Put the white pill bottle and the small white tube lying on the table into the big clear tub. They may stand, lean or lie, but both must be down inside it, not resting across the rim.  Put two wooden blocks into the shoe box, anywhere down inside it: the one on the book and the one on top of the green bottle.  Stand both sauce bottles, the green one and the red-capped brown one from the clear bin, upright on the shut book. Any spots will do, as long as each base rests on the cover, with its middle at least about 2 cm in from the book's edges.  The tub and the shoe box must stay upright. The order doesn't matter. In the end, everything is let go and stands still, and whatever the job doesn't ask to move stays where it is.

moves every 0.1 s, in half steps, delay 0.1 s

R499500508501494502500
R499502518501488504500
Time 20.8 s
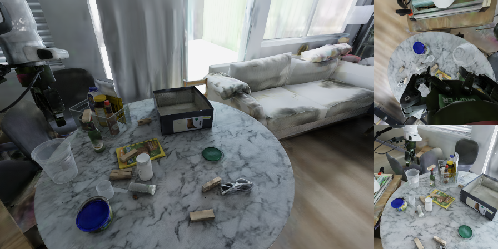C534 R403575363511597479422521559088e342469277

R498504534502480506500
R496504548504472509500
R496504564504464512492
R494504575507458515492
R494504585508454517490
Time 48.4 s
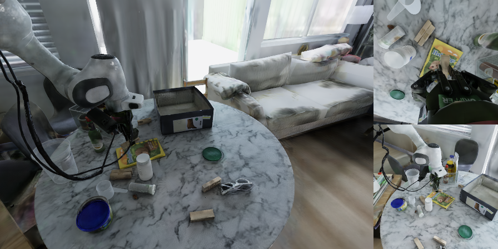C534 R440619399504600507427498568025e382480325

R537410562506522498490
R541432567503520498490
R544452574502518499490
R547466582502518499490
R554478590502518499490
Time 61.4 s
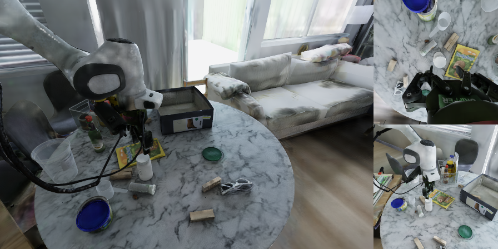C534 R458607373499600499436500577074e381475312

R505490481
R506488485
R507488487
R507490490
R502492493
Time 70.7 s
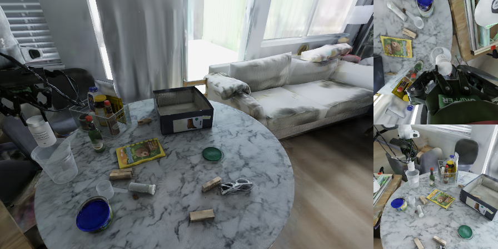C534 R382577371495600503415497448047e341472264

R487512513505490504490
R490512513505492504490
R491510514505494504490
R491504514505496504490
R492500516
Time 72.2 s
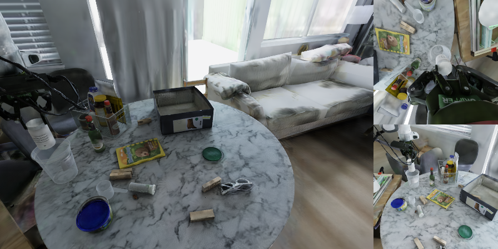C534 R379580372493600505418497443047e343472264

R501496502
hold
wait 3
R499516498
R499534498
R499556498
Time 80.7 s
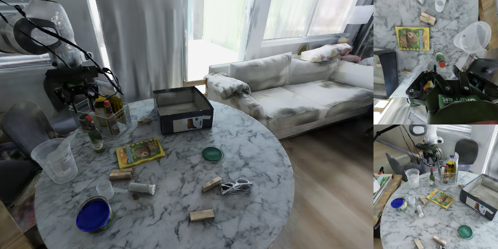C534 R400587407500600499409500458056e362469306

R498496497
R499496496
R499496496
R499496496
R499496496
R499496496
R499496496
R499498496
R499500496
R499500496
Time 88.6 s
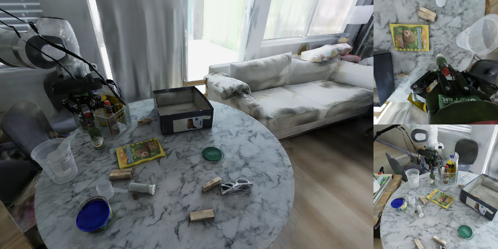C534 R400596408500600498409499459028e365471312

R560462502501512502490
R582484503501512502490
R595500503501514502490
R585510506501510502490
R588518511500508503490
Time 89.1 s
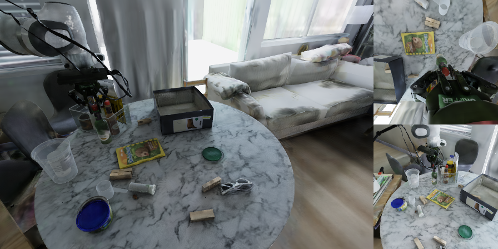C534 R411589407501600499406501467028e366471310

R592520515500506503490
R602520515500506503490
R584518514
R587518515500504503490
R589520515500504503490
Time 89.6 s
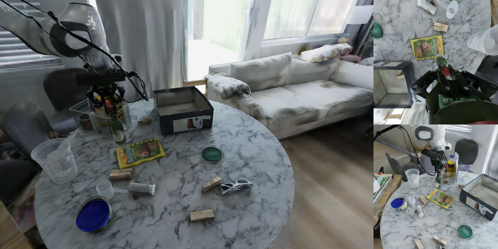C534 R426590407501600499403501474028e371473314

R599518515500504503490
R578518513
R578520513500502503490
R571520514501502504490
R571520514501502504490
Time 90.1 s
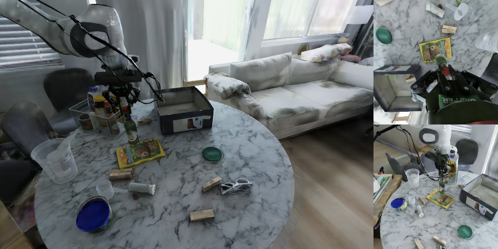C534 R440590408501600498402501479028e376476319

R560518512
R553518513502500503490
R545518513
R540518512
R536516511501498504490
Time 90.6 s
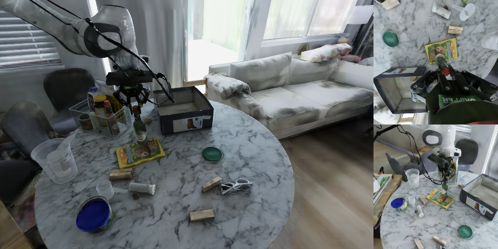C534 R449591409502600498402501482028e380479322

R533516510
R526516508
R526518508502498503490
R526518508
R528518507
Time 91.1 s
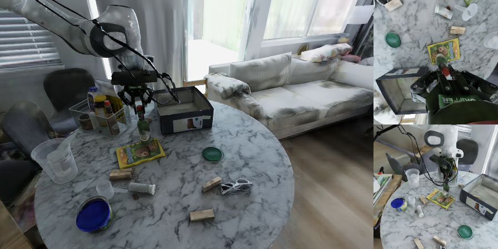C534 R452591409502600498401501484028e382480323

R523516507
R520516507
R515516506502496506490
R512516506502496506490
R510516507504496505490
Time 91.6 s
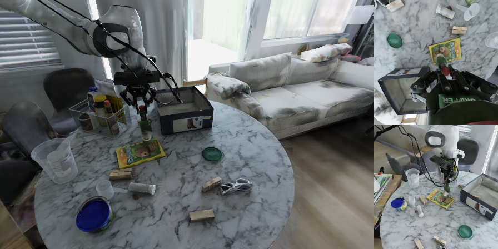C534 R454591409502600498401501484028e383481324

R510516507504496505490
R509516506
R506512505
R504506505
R501500504
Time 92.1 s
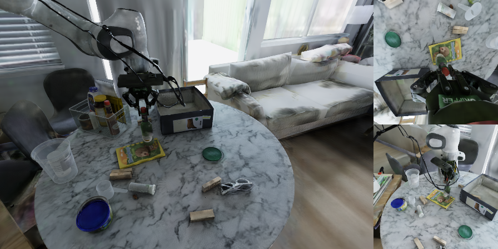C534 R456593409499600498402499483028e385482325

R501498504
R500498503
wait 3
R498506501496500498490
R498512501492500496490
R498520501490500497490
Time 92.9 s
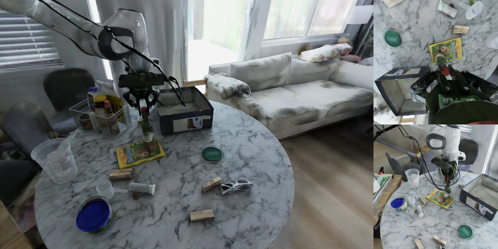C534 R456593410499600499402499482028e385482325

R500524500490500497490
R503524498492502496490
R505520496492502496490
R506518498494502495490
R507518500494502495490
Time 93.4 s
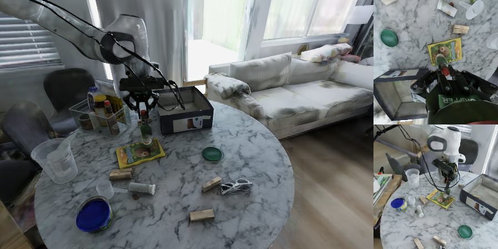C534 R455597410498600497402497482028e386484327

R507514500495502494490
R507510500495502494490
R507504500495502494490
R507502500495502494490
R507502500495502494528
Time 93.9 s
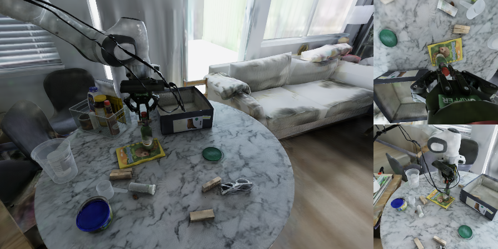C534 R455599410498600496402497481028e387484327

R506502501495502494528
R504502502496502495528
R502506499498502497519
R499508496497502500510
R501510494
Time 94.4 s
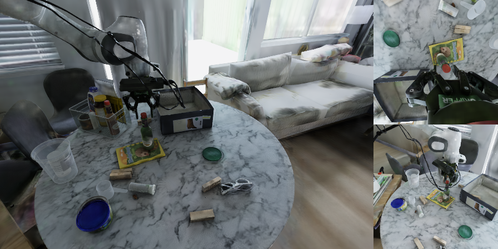C534 R456598411501600495402500482055e386484328

R501508494
R502504496
hold
hold
hold
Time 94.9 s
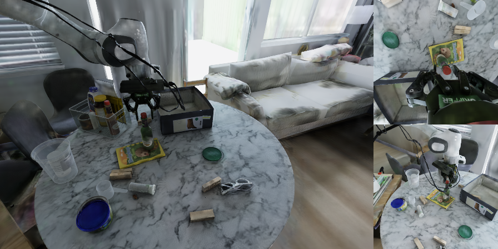C534 R456599410501600494402500483056e386485328

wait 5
R499482498
R499464498
R497440500500502500500
R492420496
R477420500498506501500
R464426505500510503500
R442450516500512503500
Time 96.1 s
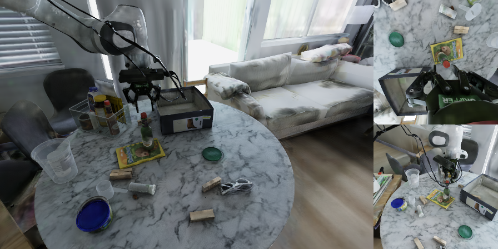C534 R457590412502600495401501484056e385483327

R427470526500512503500
R411488535500514503500
R403496538501514504500
R412498529501512504500
R412500527502512503500
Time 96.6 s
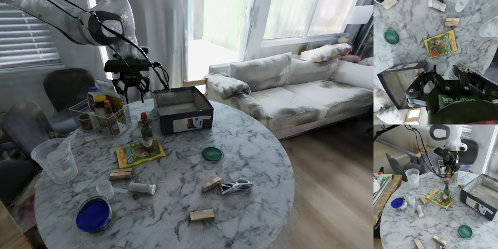C534 R445585420502600496400501491056e381482327

R412500527502512503500
R407498530502514503500
R427498520501510502500
R427498523503510500500
R425498524503512500500
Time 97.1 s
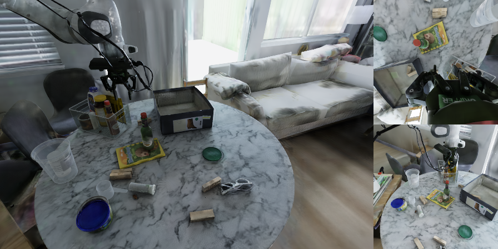C534 R431586428501600497400501497056e378481329

R422500529504512502500
R420500531504512502500
R427500530504510499500
R439502526504508499500
R456502518503506500500
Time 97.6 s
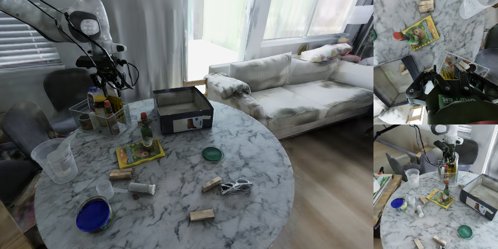C534 R417586435500600498400500504056e375481330

R467504513503506500500
R473504511503506500500
R476504511
R476504511
R477506513503504500500
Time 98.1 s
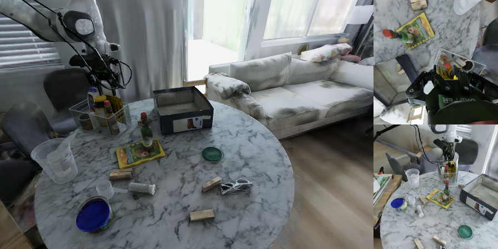C534 R412585438500600498400500507056e373481331

R483506511
R484506509
R483506511
R483506511
R487504510
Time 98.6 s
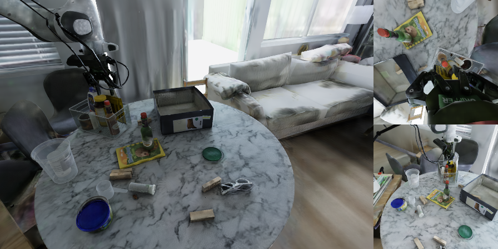C534 R409586439500600499400500508056e373482331

R490504507
R495504506
R496504505
R496504505
R498504504
hold
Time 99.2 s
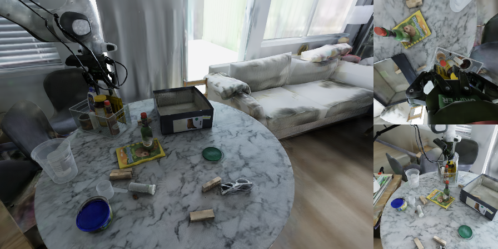C534 R407586440500600499400500508056e372482332

hold
hold
hold
hold
hold
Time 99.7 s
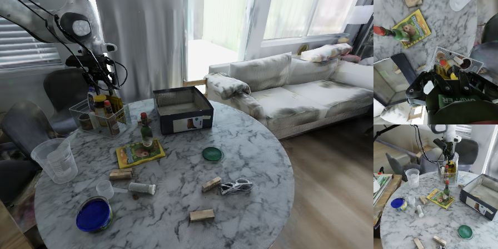C534 R408586440500600500400500508056e373482332

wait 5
R498514497
R496528498
R495544496
R495550496
R496548498
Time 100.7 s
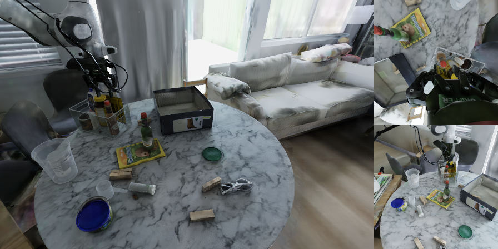C534 R407590440500600500400500508056e373482332

R498532497
R499526498
R499520498
R499520498
R498522497
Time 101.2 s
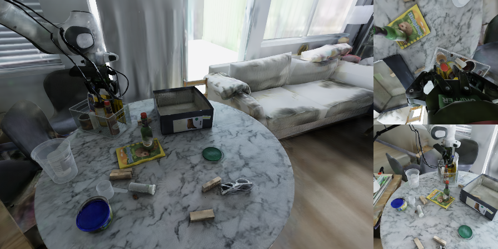C534 R407596440499600500400499508056e374484334

R498518497
R499518498
R499518498
R499514498
R500510497
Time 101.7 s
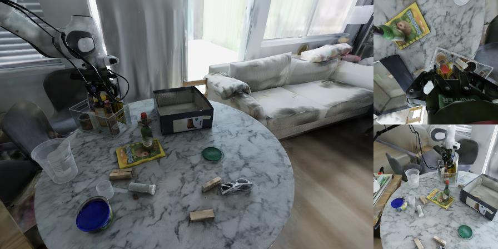C534 R407599440499600500400499508056e374485335

R500506497
hold
R500502497500502500460
R500502497500502500460
R500502497500502500460
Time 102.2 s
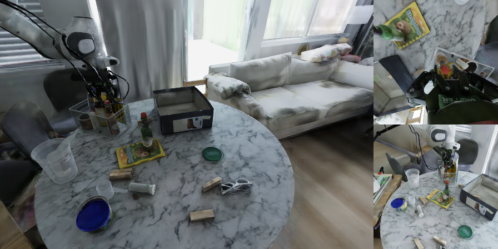C534 R407600440499600500400499508047e374485335

R500502497500500500460
R500500497500500500468
R500500497500500500472
R500500497500500500472
R500500497500500500472
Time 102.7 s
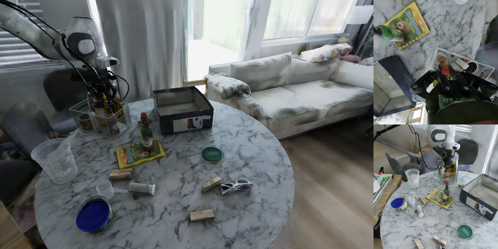C534 R407600440499600500400499508028e374485335

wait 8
R500482500
R500464500
R498434501
R496406501
R493372500
R491350504
R488346507
R486354508
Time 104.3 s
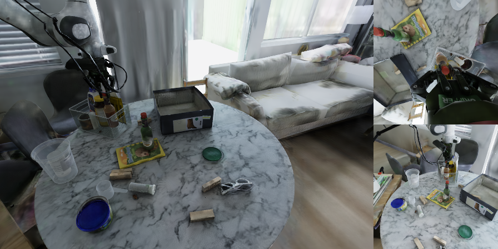C534 R408586439501600501400501509028e372481331

R485370507
R485384507498502504490
R493400498498506504490
R502408489499510506490
R514428472499510506490
